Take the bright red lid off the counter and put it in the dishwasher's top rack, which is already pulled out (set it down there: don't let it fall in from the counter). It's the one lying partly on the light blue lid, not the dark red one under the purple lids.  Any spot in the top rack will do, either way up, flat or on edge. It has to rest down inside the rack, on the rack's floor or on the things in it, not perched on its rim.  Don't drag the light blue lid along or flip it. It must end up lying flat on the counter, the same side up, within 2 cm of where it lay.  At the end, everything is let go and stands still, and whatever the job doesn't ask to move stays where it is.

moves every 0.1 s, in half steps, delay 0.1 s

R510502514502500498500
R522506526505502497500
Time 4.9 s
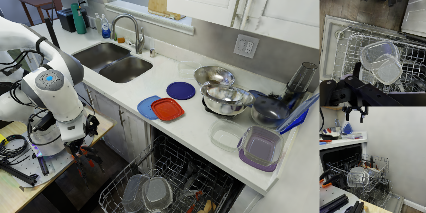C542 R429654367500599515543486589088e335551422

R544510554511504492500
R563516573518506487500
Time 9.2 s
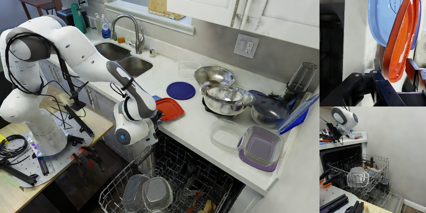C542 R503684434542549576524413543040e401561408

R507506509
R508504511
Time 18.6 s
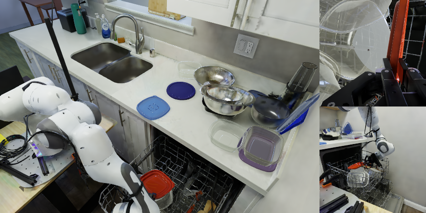C542 R492746356525556579518417552018e422621365

R513536492479504505508
R509532495481504505508
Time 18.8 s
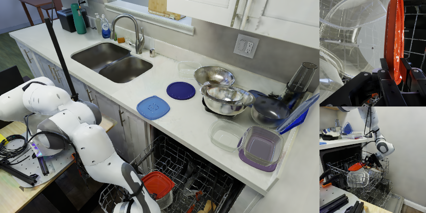C542 R493748355526558577519418555027e423621366

R506532501483502507504
R500532502483502507500
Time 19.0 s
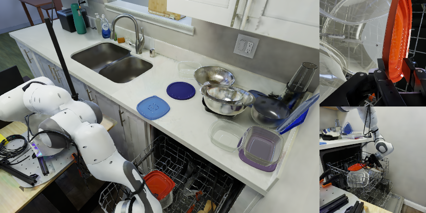C542 R495749355526561575519420558031e423621367

R496532499483504507500
R494528499485504508500
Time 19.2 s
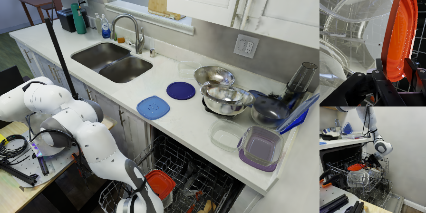C542 R495751356525563574519422560035e424621368

R492526499485504508500
R492526497483504507500
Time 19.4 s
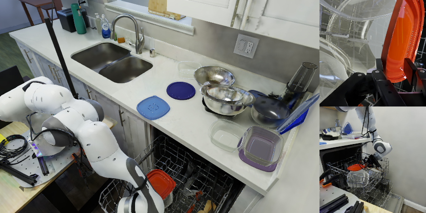C542 R495753356525565572520424562035e425621369

R492524497485504508500
R492516497487504508500
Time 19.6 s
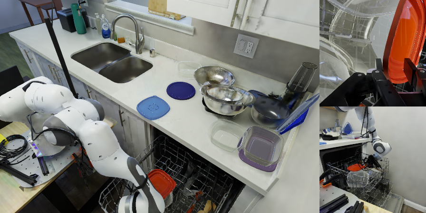C542 R495754356524567570520425563035e425621369

R493510495491504507500
R491506493491504507500
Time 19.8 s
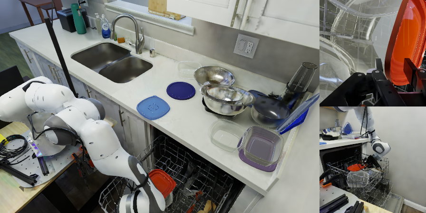C542 R495755356524568570521427565035e425621370

R491506493493504505500
R491506493493504505500
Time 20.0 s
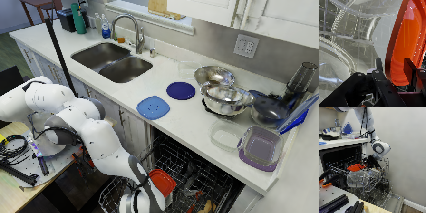C542 R495755356524568569521427565035e426621370

R492502497495504505500
R496498499495504503500
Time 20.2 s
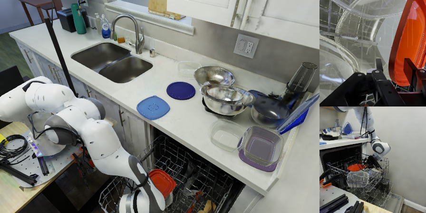C542 R495756355523570568522428566035e426621371

R500494502
R500492502
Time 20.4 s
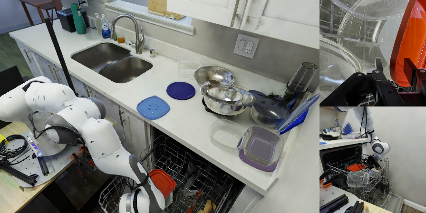C542 R494757355523571567523429567035e426621371

R500494502
hold
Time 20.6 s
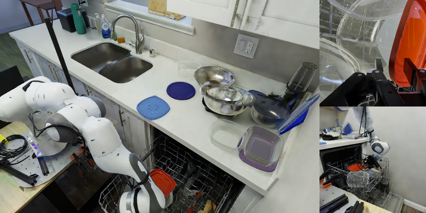C542 R494756356523571566524430567035e426620372

hold
hold
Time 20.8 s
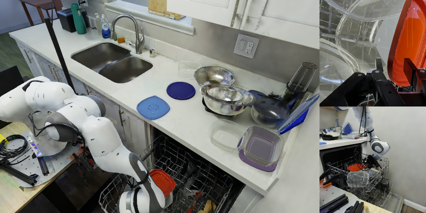C542 R494756356523571566524430567035e426619372

hold
hold
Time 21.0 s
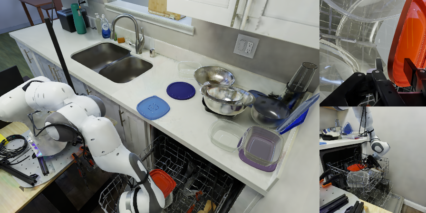C542 R494756356523571566524430567035e426619372

hold
R498492489
R495482479
R491462466
R488444460
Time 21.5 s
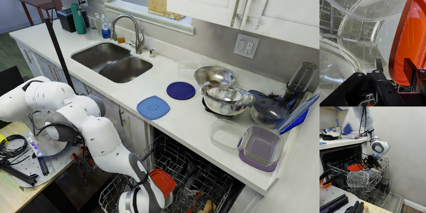C542 R494755354524572566524430567035e426619372

R482412459504498499540
R476388462506496501540
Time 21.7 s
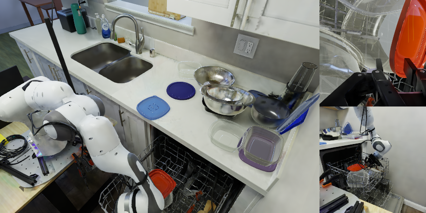C542 R494752350525572564524431568036e425617371

R472378469506496503540
R473378478506496503540
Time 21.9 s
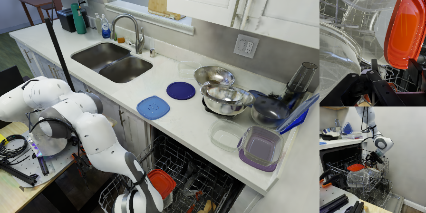C542 R494745347525572564524431568051e424612370

R475400490506496503532
R476422500506496503524
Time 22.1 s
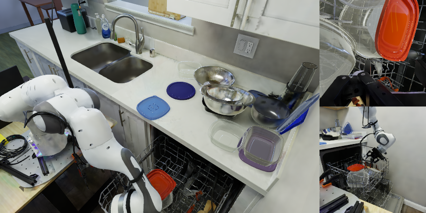C542 R493737344526572564524431568069e422607370

R477454506505496505515
R478476511507494505506
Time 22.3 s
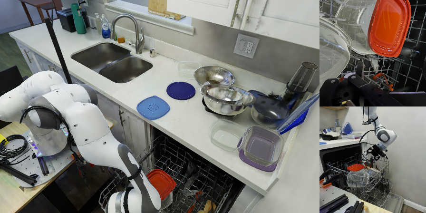C542 R493731343526572564524431568085e421603371

R478490511505494505500
R481496507505494505500
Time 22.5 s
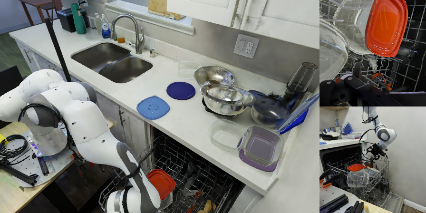C542 R493729343526572564524430568088e421601371

R483494505505496505500
R487494506506496503500
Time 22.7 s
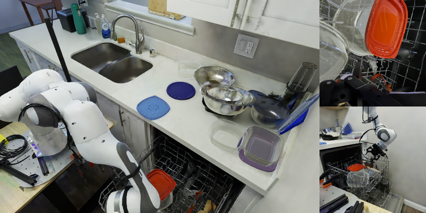C542 R492730344525572565524430568088e421601371

R489492502504496503500
R494494499
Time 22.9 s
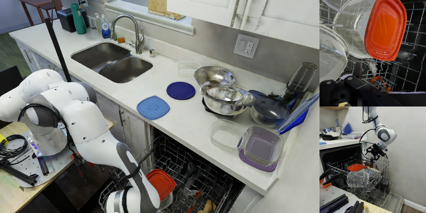C542 R491730344524571566524430567088e420601371

R500494498
R504496499
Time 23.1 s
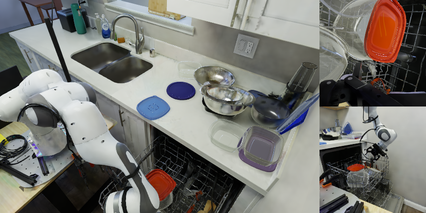C542 R490729344523571566524430567088e420601370

R506498501
R506500501
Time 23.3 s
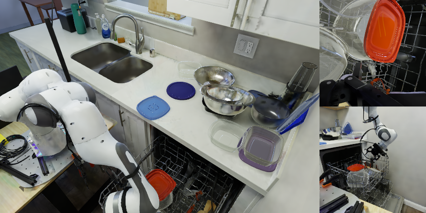C542 R490729344523571567524430567088e420601370

R504502501
R504502499
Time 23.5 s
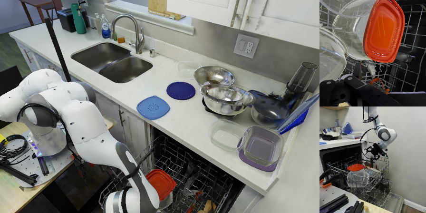C542 R490729344523571567524429567088e420601370

R503502496
R503502496
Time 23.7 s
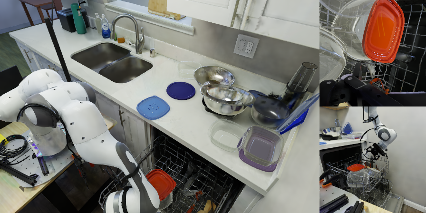C542 R490728344523571567524429567088e420601370

R502504498
R500504498
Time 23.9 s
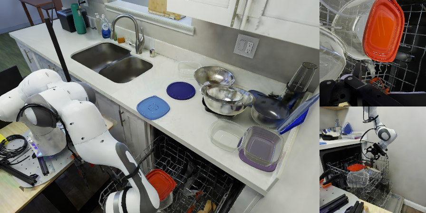C542 R490728344523571567523429567088e420601370

R500504500
R500504500
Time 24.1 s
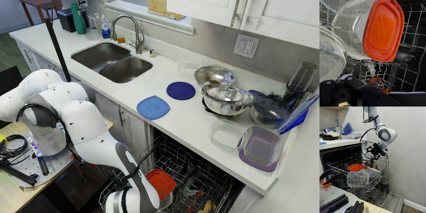C542 R490728344523571567523429567088e420601370

R500504500
R500504500
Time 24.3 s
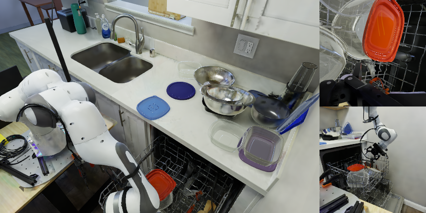C542 R490728344523571567523429567088e420601370

R500504498
R500504498
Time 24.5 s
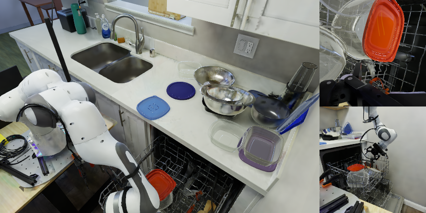C542 R490728344523571567523429567088e420601370

R500504498
R500504498
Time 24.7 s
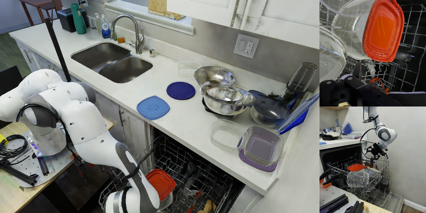C542 R490728344523571567523429567088e420601370

R500504498
R500504498
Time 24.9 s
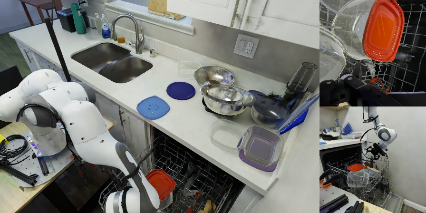C542 R490728344523571567523429567088e420601370

hold
hold
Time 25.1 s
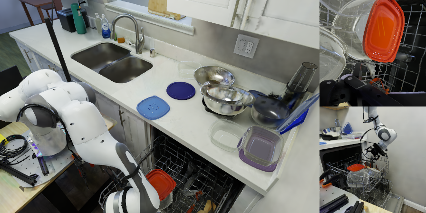C542 R490729344523571567524429567088e420601370

done
